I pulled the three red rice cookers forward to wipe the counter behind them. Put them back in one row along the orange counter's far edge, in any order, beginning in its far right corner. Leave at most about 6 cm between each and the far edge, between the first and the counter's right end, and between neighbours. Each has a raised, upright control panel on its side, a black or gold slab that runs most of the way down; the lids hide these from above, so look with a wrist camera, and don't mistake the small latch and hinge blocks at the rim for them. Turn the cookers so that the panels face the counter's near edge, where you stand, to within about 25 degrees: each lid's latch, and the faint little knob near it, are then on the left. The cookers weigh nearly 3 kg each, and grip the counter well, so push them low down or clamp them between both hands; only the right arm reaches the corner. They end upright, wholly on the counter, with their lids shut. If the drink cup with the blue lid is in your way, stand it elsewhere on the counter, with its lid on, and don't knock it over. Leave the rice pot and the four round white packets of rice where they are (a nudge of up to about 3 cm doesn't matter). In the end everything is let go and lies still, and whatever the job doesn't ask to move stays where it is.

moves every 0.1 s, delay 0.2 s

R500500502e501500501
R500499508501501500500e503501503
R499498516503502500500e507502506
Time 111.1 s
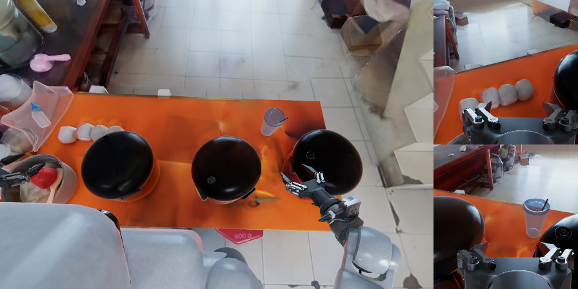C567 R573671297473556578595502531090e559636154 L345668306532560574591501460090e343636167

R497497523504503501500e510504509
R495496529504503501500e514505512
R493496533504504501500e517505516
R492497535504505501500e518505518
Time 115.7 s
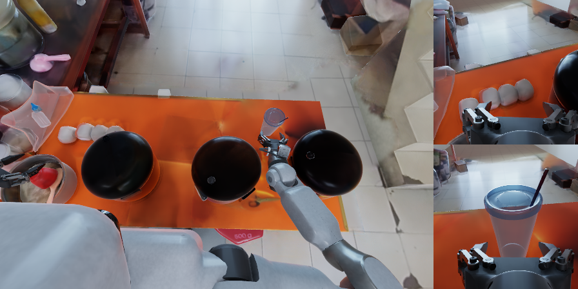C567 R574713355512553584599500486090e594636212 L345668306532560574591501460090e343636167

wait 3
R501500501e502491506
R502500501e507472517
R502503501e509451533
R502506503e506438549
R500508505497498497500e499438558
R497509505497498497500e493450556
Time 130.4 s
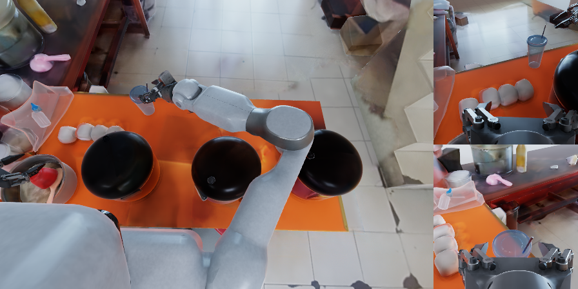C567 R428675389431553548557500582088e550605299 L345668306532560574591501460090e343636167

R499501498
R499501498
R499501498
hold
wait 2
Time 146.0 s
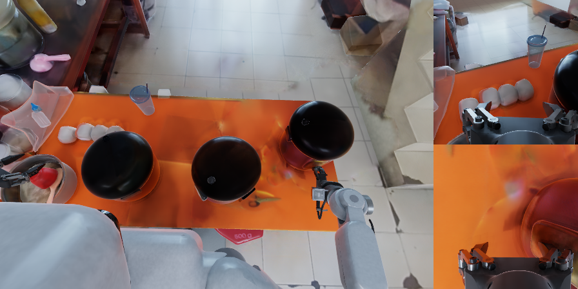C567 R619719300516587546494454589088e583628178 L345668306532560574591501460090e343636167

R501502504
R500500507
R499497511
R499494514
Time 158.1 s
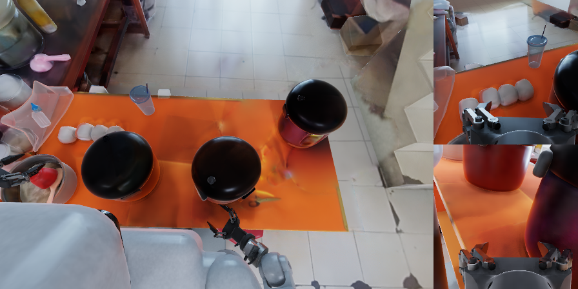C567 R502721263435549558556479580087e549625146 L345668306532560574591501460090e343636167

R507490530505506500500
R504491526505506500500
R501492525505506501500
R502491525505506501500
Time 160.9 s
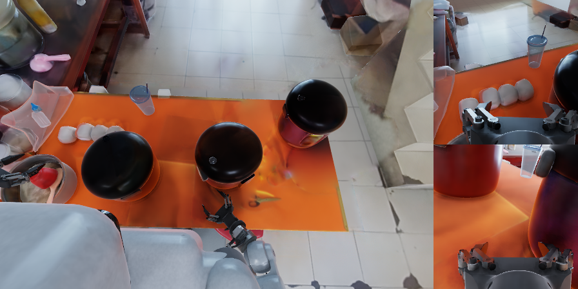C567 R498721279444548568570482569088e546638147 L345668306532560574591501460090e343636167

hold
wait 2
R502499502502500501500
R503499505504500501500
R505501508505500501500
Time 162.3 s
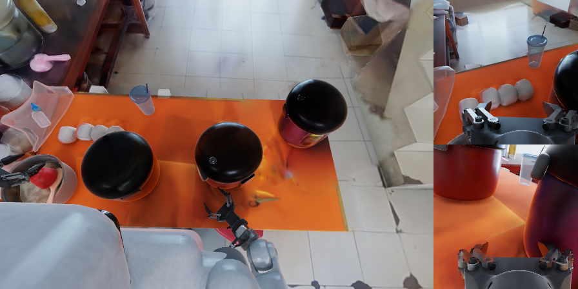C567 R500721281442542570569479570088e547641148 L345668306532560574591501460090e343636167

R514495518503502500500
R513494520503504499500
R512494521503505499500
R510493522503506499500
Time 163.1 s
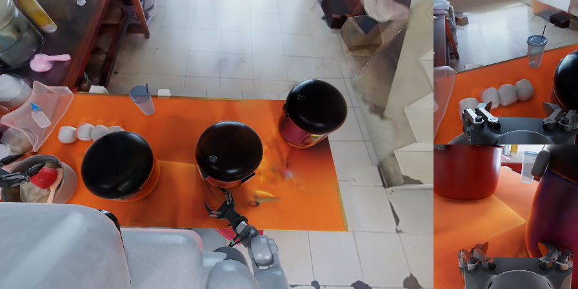C567 R499722283441544568568482571088e549643150 L345668306532560574591501460090e343636167

R513489534506509499500e497515505
R509488531506507499500
R511486539507509499500e496521506
R511486542507510499500e496523507
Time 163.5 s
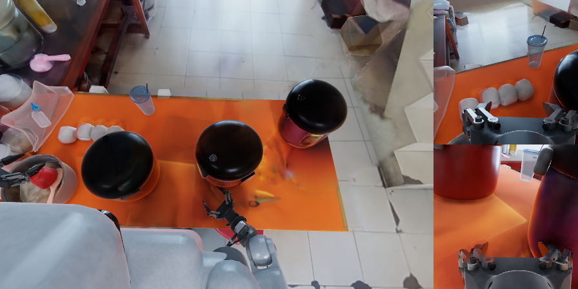C567 R499722283442545568569483571088e549644150 L345668306532560574591501460090e343636167

R506484536507507500500
R508483537507508500500e496520506
R511482538508509499500e496519506
R513481541508509499500e495520506
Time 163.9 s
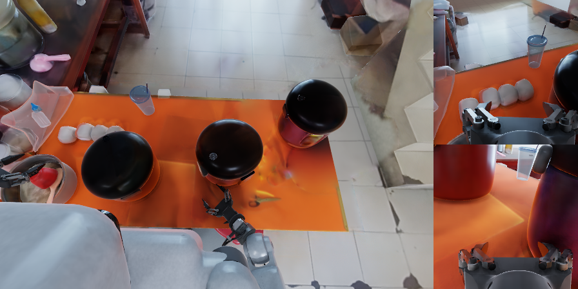C567 R498723286444545569571484569088e548646150 L345668306532560574591501460090e343636167

R500500500500500500500
R500500500
R502499506
R501501502
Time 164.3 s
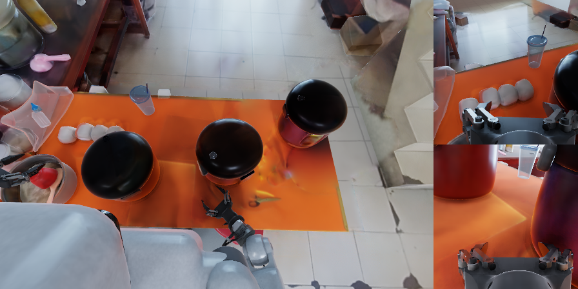C567 R498723285444546569571484569088e548645149 L345668306532560574591501460090e343636167

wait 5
R506500497498497494500
R512500495497494488500
R506497496499495492500
R506497496500495493500
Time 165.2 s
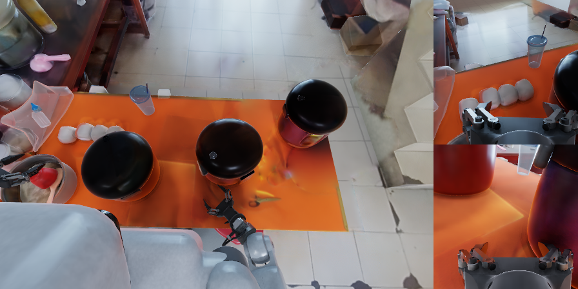C567 R500724285445550567569481570088e549645150 L345668306532560574591501460090e343636167

R509499494499493490500
R507498496499494491500
R506498497499495492500
R508499496499495491500
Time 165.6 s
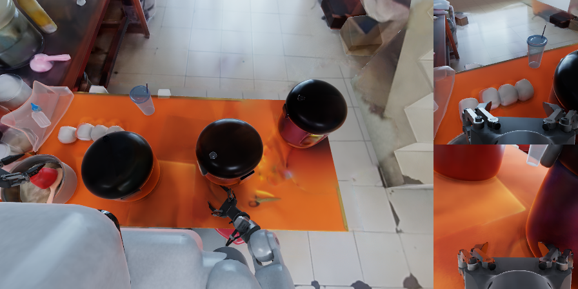C567 R504724283447558562560474575088e554641152 L345668306532560574591501460090e343636167

R506498497500495493500
R505498497500495494500
R506499497499495493500
R506498498500495493500
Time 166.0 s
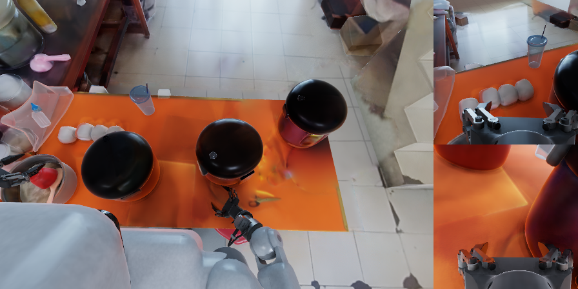C567 R507724282450564558552469579088e557639153 L345668306532560574591501460090e343636167

R505498498500496493500
R502499498500497496500
R501498498500497497500
R504499498500497496500
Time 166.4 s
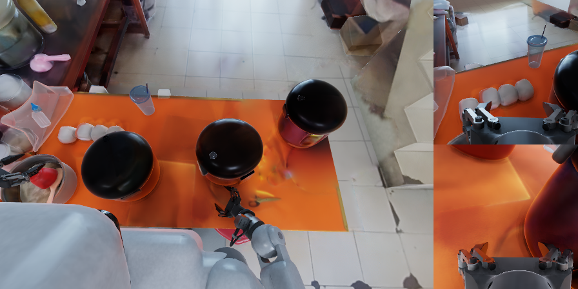C567 R510724282454569555545465582088e560637154 L345668306532560574591501460090e343636167

R504499498500497495500
R503499498500497495500
R503499498500497496500
R503499498500497496500
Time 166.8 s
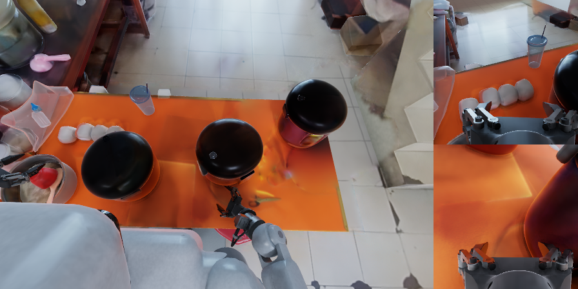C567 R512723281456572554540462584088e561636155 L345668306532560574591501460090e343636167

R504499498500497495500
R503499498500496495500
R503499499500496496500
R503499499501497496500
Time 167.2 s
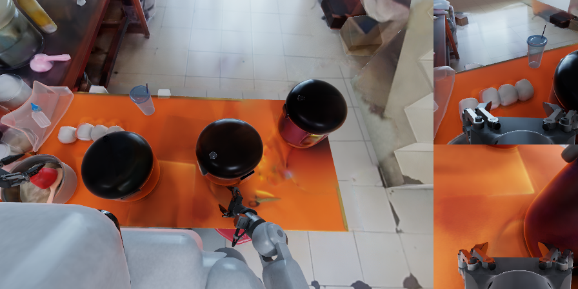C567 R514723281459575552534460585088e563634156 L345668306532560574591501460090e343636167

R504499498501497495500
R502498498500498497500
hold
hold
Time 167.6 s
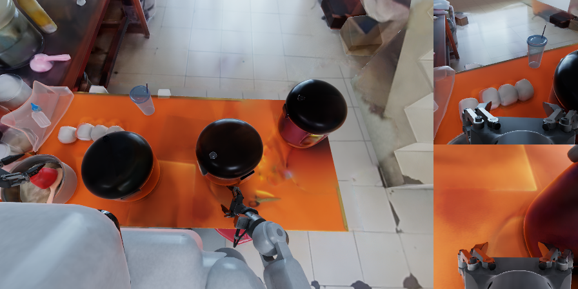C567 R516723281462577551528457586088e564633157 L345668306532560574591501460090e343636167

R498500499
R498500499
hold
hold
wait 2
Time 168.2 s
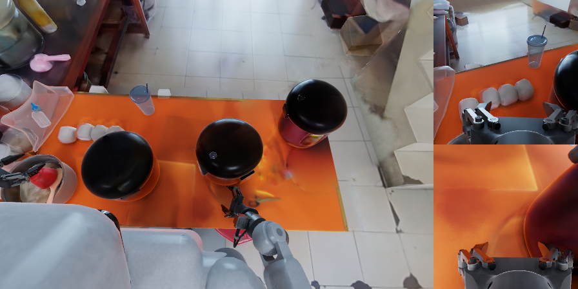C567 R516723281462577551528457586088e564633157 L345668306532560574591501460090e343636167

R501499501
R501499504
R502498507
R501498510
R502499511
R502498510
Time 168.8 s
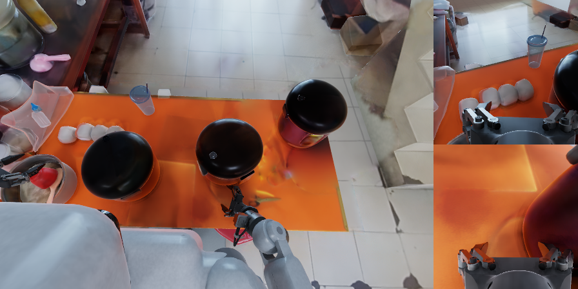C567 R516722282461577550528458586088e565634158 L345668306532560574591501460090e343636167

R503497511
R505495515
R506493519503501499500
R508490523504501499500
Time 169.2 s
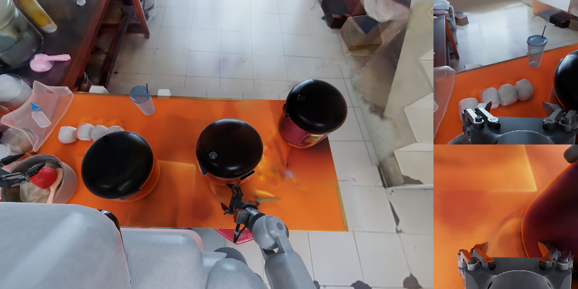C567 R515723283460578548527460588088e568636161 L345668306532560574591501460090e343636167

R509490525505501498500
R510489528506502497500e507509511
R509490528506502498500
R507492525506501498500
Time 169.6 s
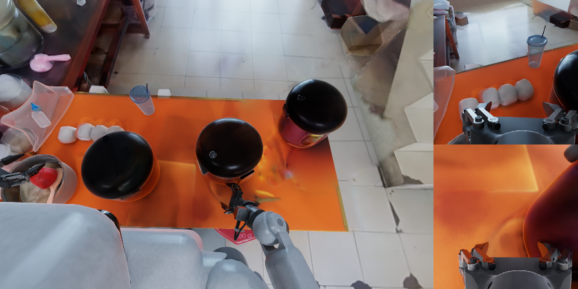C567 R515723284460580546526462589087e570638164 L345668306532560574591501460090e343636167

R508492530506502498500e509509514
R508492529506502498500
R511490529506503498500e508506512
R512490532507502498500e510507515
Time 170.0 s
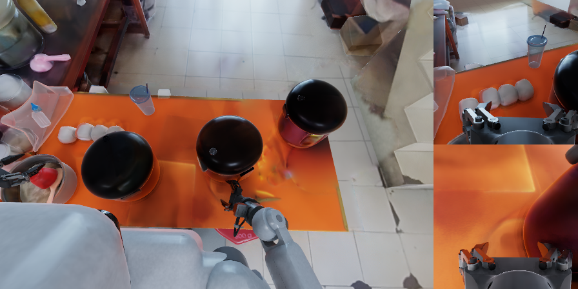C567 R515723287460580545526462589087e572639166 L345668306532560574591501460090e343636167

R510491530506501497500
R513491539508502497500e512511520
R513490536508502497500e511509518
R514489540509502496500e511510519
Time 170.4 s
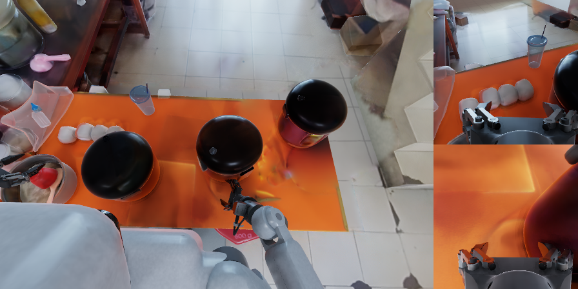C567 R515723287460580544526464589088e574640168 L345668306532560574591501460090e343636167

R512491536507502497500
R514490541508503496500e512511521
R513490536508502496500
R515489543509502496500e512509521
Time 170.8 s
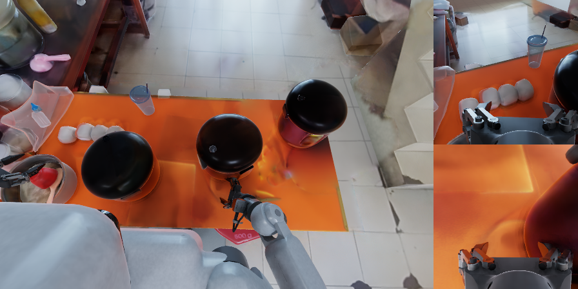C567 R514723289461581544526464590088e576641171 L345668306532560574591501460090e343636167

R516488542509502496500e511507519
R515489538509502496500
R515489538509504497500e507506514
R515488536509504497500
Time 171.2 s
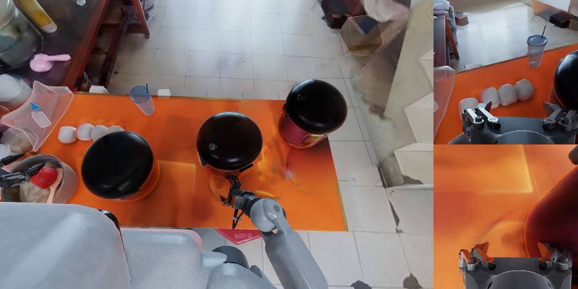C567 R514723291461582543524464590087e578642175 L345668306532560574591501460090e343636167

R516489539509504497500e509504517
R514490535507503497500e510502518
R517489542508503496500e512503522
R518490547509504496500e514505526
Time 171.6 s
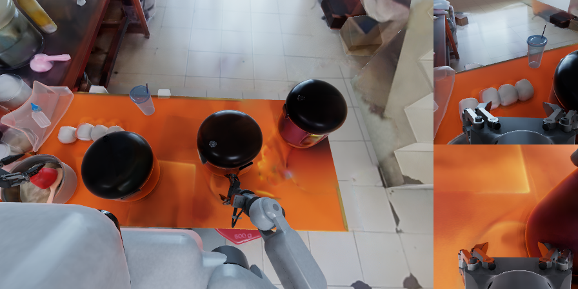C567 R514722292461581543524463590088e579643176 L345668306532560574591501460090e343636167

R515491540508502496500
R513491529506502497500
R516488537508503497500e507504516
R516486534507503497500e506504515
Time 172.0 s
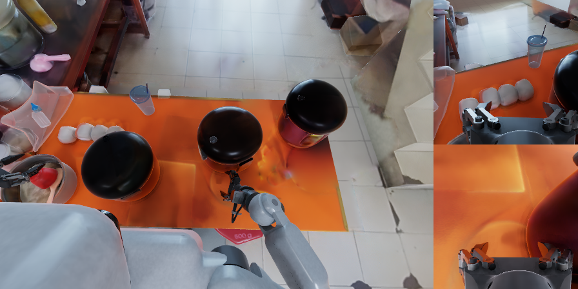C567 R515722297463581544524462589088e581643181 L345668306532560574591501460090e343636167

R515487530506502497500
R517486537507503496500e508505518
R515487533507502496500
R513488527506502497500
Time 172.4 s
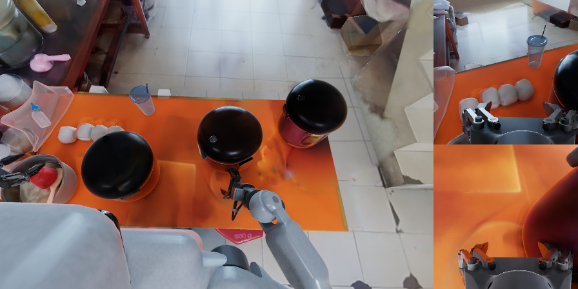C567 R516721299463582545524462589087e582644183 L345668306532560574591501460090e343636167

R512488528507503498500
R511491528507502497500
R510492523506502498500
R511493528507503497500e504501510
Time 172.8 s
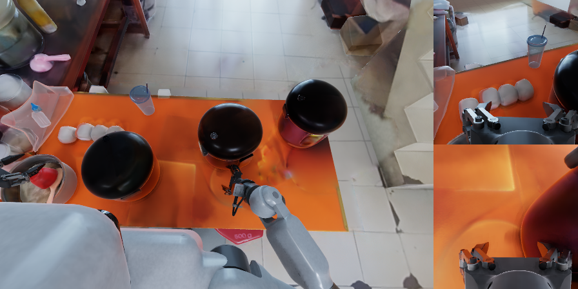C567 R516720302464582545523461589087e584645187 L345668306532560574591501460090e343636167

R510493523506502498500
R514492534508504497500e505501510
R500500500500500500500
R500500500500500500500
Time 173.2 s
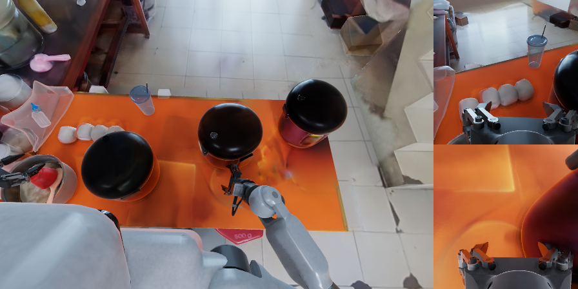C567 R516720301464582544523462590088e584645187 L345668306532560574591501460090e343636167

R499501497
R499501497
hold
hold
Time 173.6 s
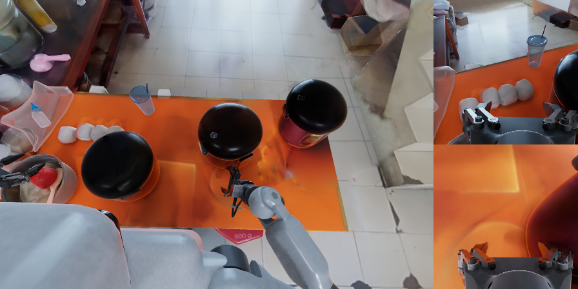C567 R515721300463582543522463590088e584644186 L345668306532560574591501460090e343636167

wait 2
R501500500500499499500e502498502
R503501497499495496500e507491508
R506503493498490492500e513482519
R509504492497485488500e519473530
R511505490496480484500e522466542
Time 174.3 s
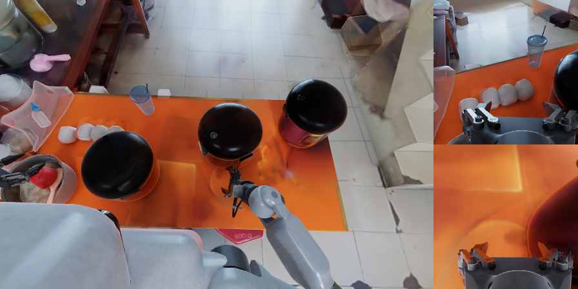C567 R516721299464584541517463591088e586642189 L345668306532560574591501460090e343636167

R512505491496476482500e521461552
R509504491496473481500e518459562
R507503493496470479500e512459572
R502502495495467479500e505462581
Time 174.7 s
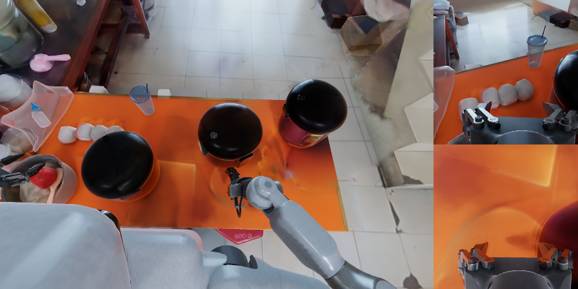C567 R519722295474593526482468593088e593629206 L345668306532560574591501460090e343636167

R495501497495466480500e496467586
R489500501497466481500e486473587
R482499503498465483500e477479586
R475499502498467485500e470486582
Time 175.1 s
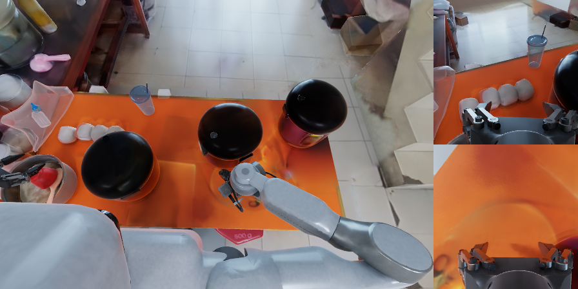C567 R520723294493599512437487576088e595616235 L345668306532560574591501460090e343636167

R472500502499469487500e464493575
R468500501499471490500e462499566
R468500500500475492500e463502555
R470500500501480494500e466504544
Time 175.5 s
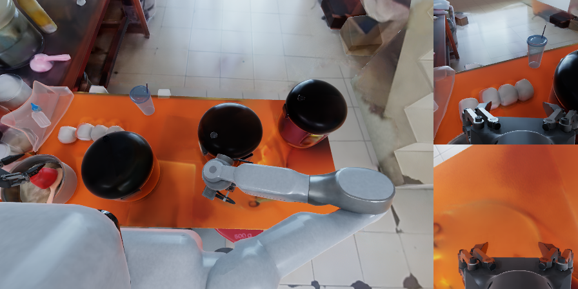C567 R511722295509599509409504541088e585611265 L345668306532560574591501460090e343636167

R475500498500485496500e473505532
R484500499500491498500e483503519
R493500501500496499500e493501508
hold
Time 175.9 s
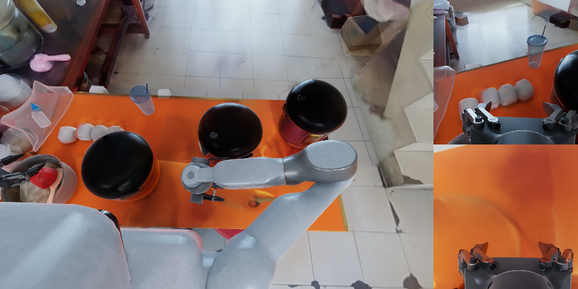C567 R500722294514598512402512517088e574612281 L345668306532560574591501460090e343636167

hold
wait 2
R499502503501494498500e494498506
R496504509504478493500e478492520
R493506517507459486500e456484535
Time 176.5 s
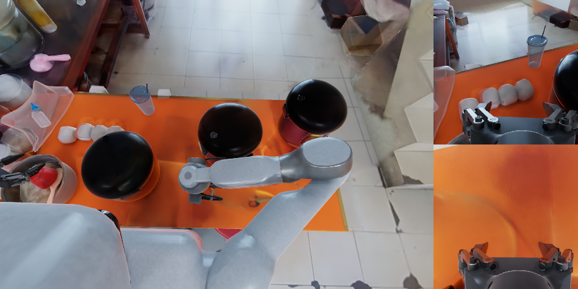C567 R499722295514598513402513514088e571612285 L345668306532560574591501460090e343636167

R489504523509448480500e438477542
R487501526510446477500e429475539
R487498524509452479500e435477529
R491497515506469485500e455483517
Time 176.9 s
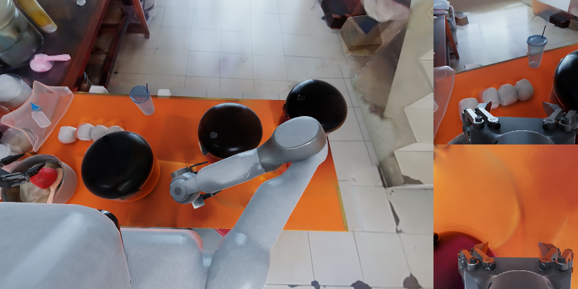C567 R495724303521592534415535460088e556606296 L345668306532560574591501460090e343636167

R496498505502487493500e479492507
R499499501501497498500
hold
hold
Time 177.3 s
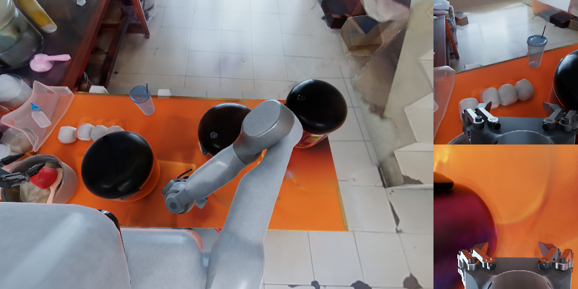C567 R492723308522585548442551436088e540601303 L345668306532560574591501460090e343636167

hold
hold
R502499501
R505499504500499500500
R507500507e494477496
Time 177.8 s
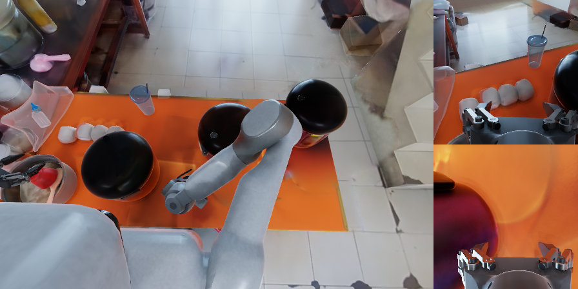C567 R492723308522585548442551436088e540600303 L345668306532560574591501460090e343636167

R509501508e490474497
R508498512
R506498511
R505497510e498485496
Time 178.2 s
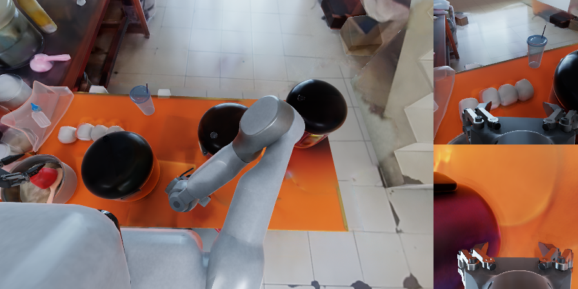C567 R494724310521585548443550435088e538595302 L345668306532560574591501460090e343636167

R506495513e497483495
R508492517
R510491519503501499500
R511488523504501499500
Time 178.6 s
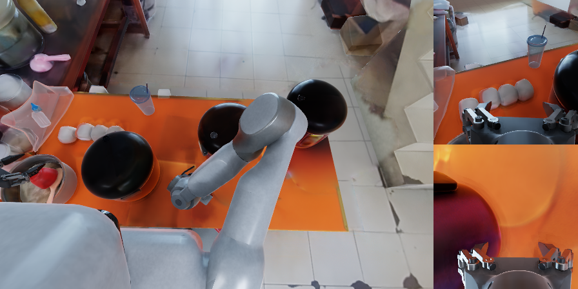C567 R495724310520587546443548433088e538591301 L345668306532560574591501460090e343636167

R513486526505502498500
R512487528506503498500e502485493
R509488530506504498500e499487495
R509489532506505498500
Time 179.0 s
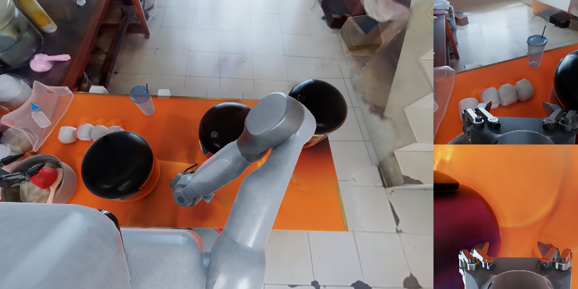C567 R496723310518588544443546432086e540588299 L345668306532560574591501460090e343636167

R508491532507504499500
R509491540507506499500e503494496
R508489537507505499500
R512487555510508499500e505493495
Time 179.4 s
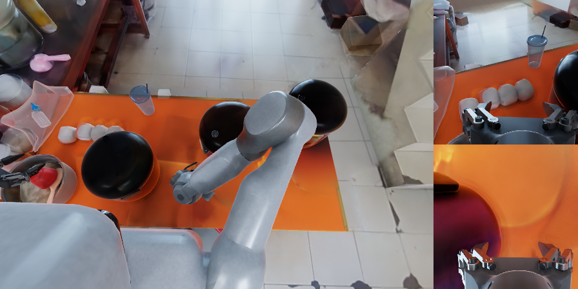C567 R496723310519589543442545432088e540586299 L345668306532560574591501460090e343636167

R509489543508506499500
R513486564511509499500e507493494
R510487547509507499500
R510486550509508499500e506496496
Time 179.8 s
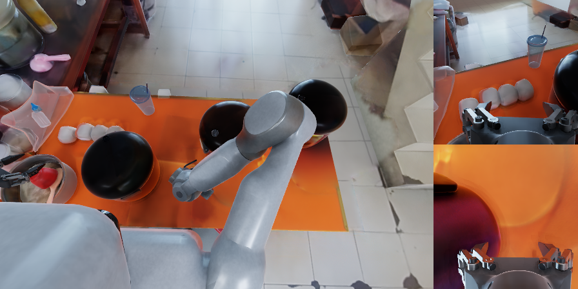C567 R496723312520589542440545433088e539586299 L345668306532560574591501460090e343636167

R511484555511508499500e506495496
R512485560511509499500e507495495
R512485563512509499500e508496495
R511487556511508500500
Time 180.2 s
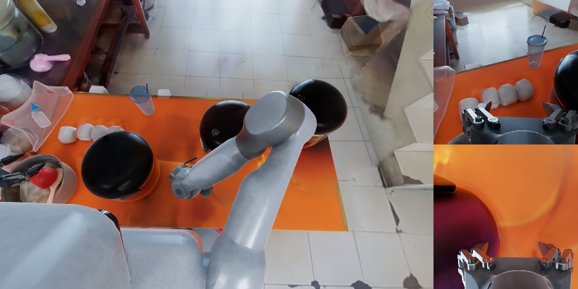C567 R496724313521589540438544435088e540586299 L345668306532560574591501460090e343636167

R512487545509506498500
R511486540508505498500
R510487534507504498500
R508489526506504499500
